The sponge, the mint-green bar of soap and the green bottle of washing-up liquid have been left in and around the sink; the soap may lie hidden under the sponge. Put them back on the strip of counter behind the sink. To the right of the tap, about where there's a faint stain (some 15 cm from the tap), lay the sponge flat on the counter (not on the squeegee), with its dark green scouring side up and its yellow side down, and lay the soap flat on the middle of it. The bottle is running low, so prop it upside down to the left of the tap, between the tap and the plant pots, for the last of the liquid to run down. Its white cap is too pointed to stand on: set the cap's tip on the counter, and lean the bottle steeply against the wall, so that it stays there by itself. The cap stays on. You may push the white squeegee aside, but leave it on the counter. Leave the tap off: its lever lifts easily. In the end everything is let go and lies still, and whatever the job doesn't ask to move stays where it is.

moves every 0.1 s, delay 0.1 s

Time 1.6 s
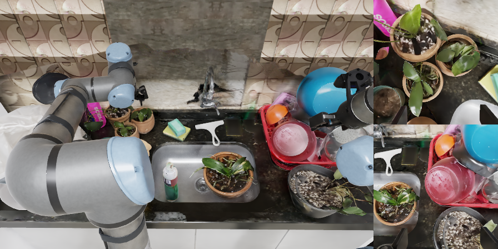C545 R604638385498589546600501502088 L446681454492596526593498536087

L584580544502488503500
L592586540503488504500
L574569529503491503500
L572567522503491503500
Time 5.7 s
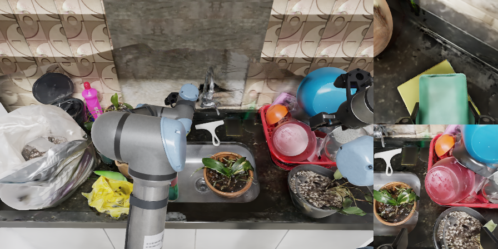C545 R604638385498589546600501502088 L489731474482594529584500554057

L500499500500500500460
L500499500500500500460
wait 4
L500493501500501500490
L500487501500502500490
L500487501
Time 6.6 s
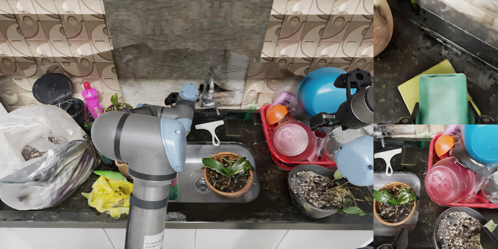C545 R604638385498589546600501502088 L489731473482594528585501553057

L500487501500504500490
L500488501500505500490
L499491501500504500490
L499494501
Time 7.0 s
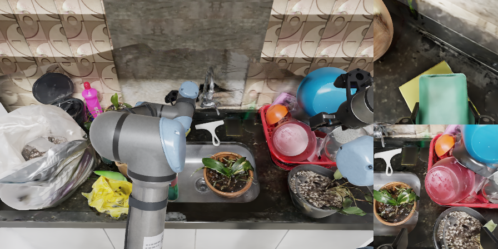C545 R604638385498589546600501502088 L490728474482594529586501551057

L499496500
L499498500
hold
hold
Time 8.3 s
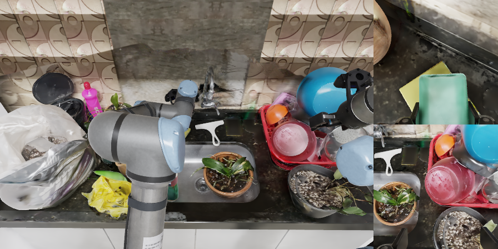C545 R604638385498589546600501502088 L490727473484594529589501546057

L519502494496526499490
L523502493496531499490
L526501491496535499490
L528500490496539499490
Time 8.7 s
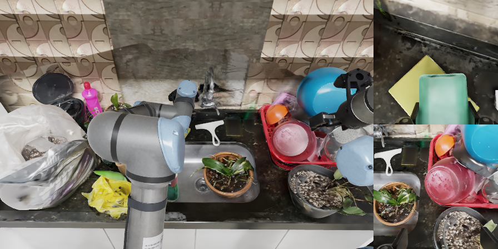C545 R604638385498589546600501502088 L494727472490595528596502528057

L530500489497542499490
L532499489498544498490
L533498488499545498490
L533497488500545498490
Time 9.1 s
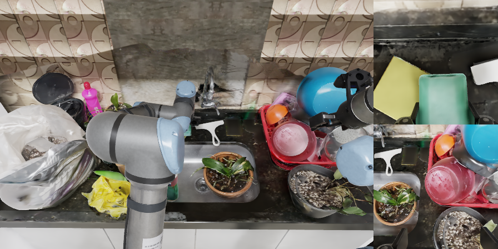C545 R604638385498589546600501502088 L501728470501596527600501494057

L533496488502545498490
L531495488503544498490
L530495488504541497490
L527495489504538497490
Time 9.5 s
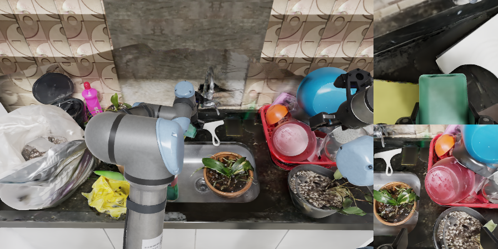C545 R604638385498589546600501502088 L509727467512596525590499457057

L524495490504534497490
L521495491504529498490
L517495493504523498490
L512496494503517499490
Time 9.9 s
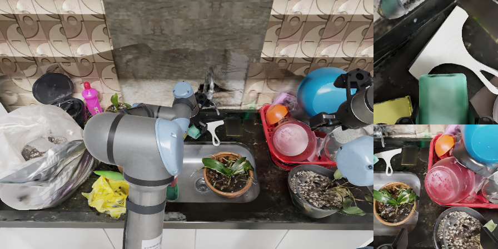C545 R604638385498589546600501502088 L515726465522595523574499433057

L508497496502511499490
L505498498501506499490
L503499499501503500490
hold
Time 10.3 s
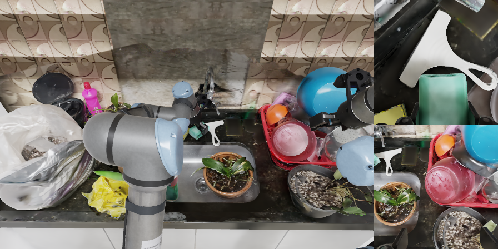C545 R604638385498589546600501502088 L518725464525594522566500425057

hold
hold
L501506500
L502512500
L502518500
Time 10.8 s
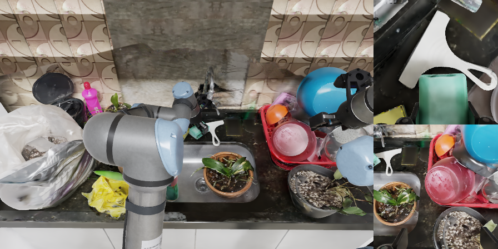C545 R604638385498589546600501502088 L518725464525594523566501425057

L502520500
L502523500
L502523500
L501522500
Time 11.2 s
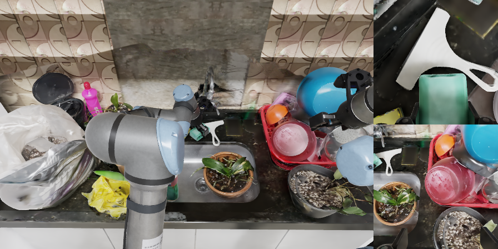C545 R604638385498589546600501502088 L518729464525594523566501425057

L501522500
L500522500
L500519500
L500515500
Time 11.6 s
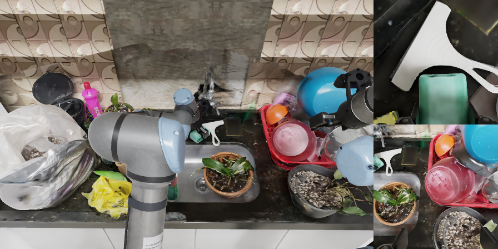C545 R604638385498589546600501502088 L519733465525594523566501425057

L500511499
L500508499
L500505499
L500505499499500500515
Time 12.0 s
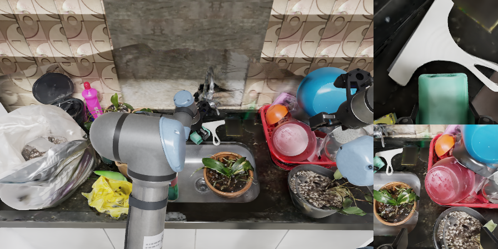C545 R604638385498589546600501502088 L519735465525594523566501425057

L500504499499500500515
L500502499499500500515
L500501499499500500515
L500501499499500500514
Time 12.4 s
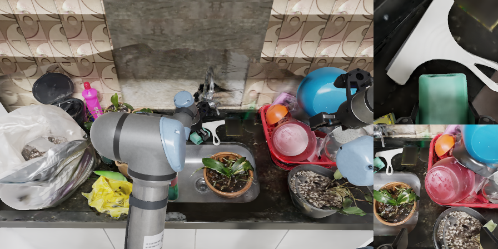C545 R604638385498589546600501502088 L519737465525594522566501425065

L500498501
L500497501
L500497501
L500498501
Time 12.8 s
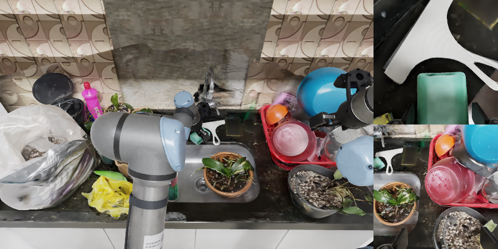C545 R604638385498589546600501502088 L519737464525594522566500425072

L500498501
L500498501
hold
L498493500
L496487500
L495483500
L495484500
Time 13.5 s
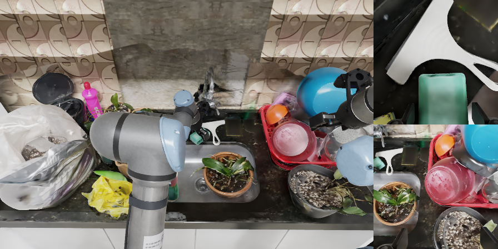C545 R604638385498589546600501502088 L518735464525594522566500425072

L494482500500500500515
L492481500500500500515
L492482500500500500515
L493486500500500500515
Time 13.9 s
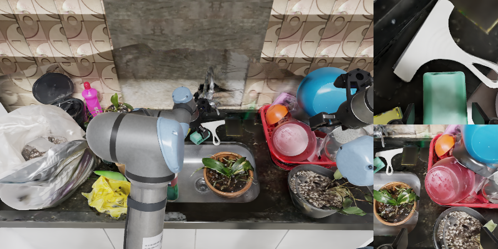C545 R604638385498589546600501502088 L517731464525594522566500425077

L495491500500500500505
L497495500
L499498500
hold
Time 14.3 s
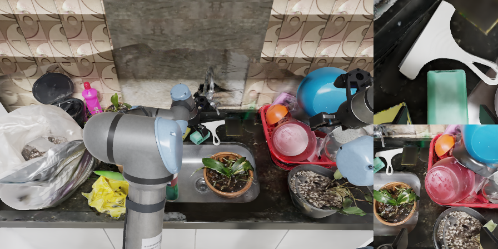C545 R604638385498589546600501502088 L516728464525594522566500425087

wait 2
L500501501500501500500
L497502502501503501500
L494502504501507503500
L489503507501512506500
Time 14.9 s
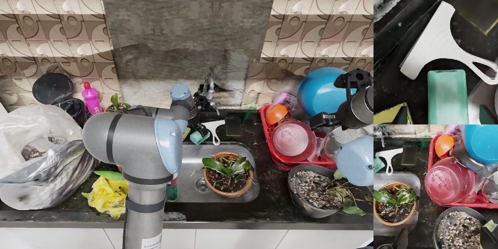C545 R604638385498589546600501502088 L515728465525594522565501424087

L485505509501517508500
L480506511501521510500
L476506513501526512500
L473506514501530513500
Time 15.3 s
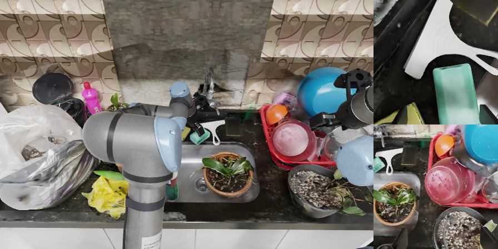C545 R604638385498589546600501502088 L512728467522595520554505416087

L470506515500533514500
L467505515500536514500
L466505515499537514500
L464504514498539514500
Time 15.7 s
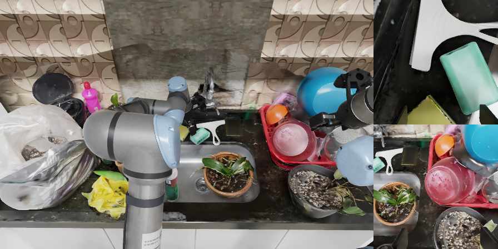C545 R604638385498589546600501502088 L505729470516597516529510405087

L464504513497539514500
L464503512496539513500
L465502511496538512500
L466502509495537510500
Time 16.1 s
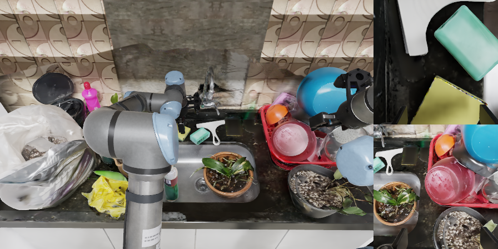C545 R604638385498589546600501502088 L497729474509599510496510401087

L469501508495534509500
L472501506495531508500
L476501505495526506500
L480501504496521505500
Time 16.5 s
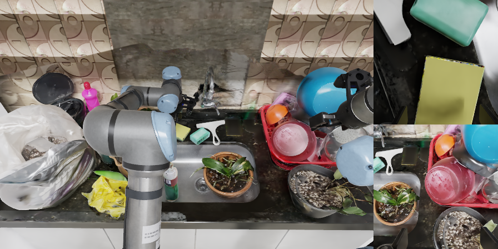C545 R604638385498589546600501502088 L490729476503600504467505406087

L485501503497515503500
L490502502498510502500
L494502501498506501500
L497502500499503501500
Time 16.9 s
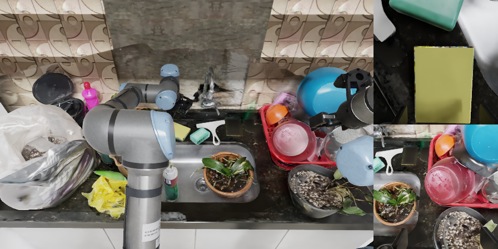C545 R604638385498589546600501502088 L486728476501600501453501411087

L498503500
L499503499
L499503499
L500502499
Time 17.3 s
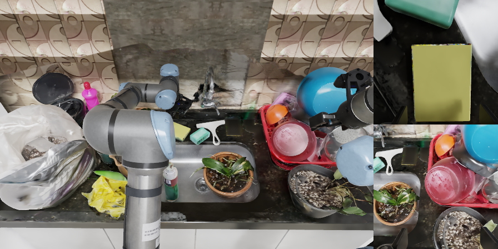C545 R604638385498589546600501502088 L485729476500600500452500412087

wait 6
L501505501
L501511501
L501516501
L500520500
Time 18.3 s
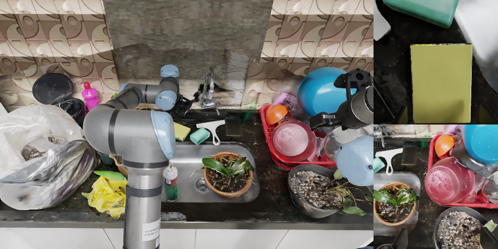C545 R604638385498589546600501502088 L485730476500600500452500412087

L500522500
L500519500
L500520500
L500520500
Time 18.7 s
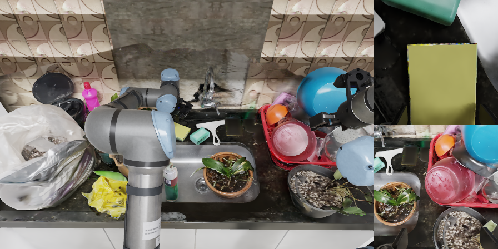C545 R604638385498589546600501502088 L485735476500600500452500412087

L500517500
L500512500
L500508500
L500504500
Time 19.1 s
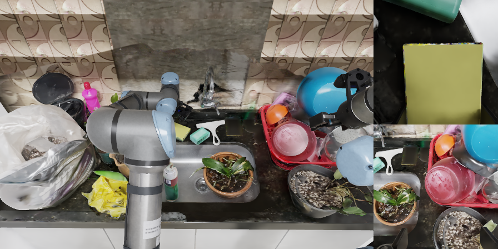C545 R604638385498589546600501502088 L485739476500600500452500412087

L500502500
hold
hold
L500501500500500500460
